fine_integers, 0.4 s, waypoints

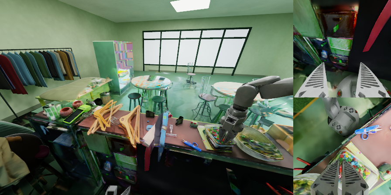R 325 -441 73, 0 0 -100, 79 61 0, 9. L 213 204 -232, 76 0 -65, -1 -100 -1, 119. Base. Camera -106 27 597, 89 0 -46, 0 -100 0
32492,-44116,7254,13890,28153,43,851,21261,20418,-23151,-28502,291,-13049,11911,0,0,0

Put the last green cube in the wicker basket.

32429,-44305,11099,14014,28117,29,0,21262,20421,-23150,-28514,276,-13038,11910,-15,-8,-1
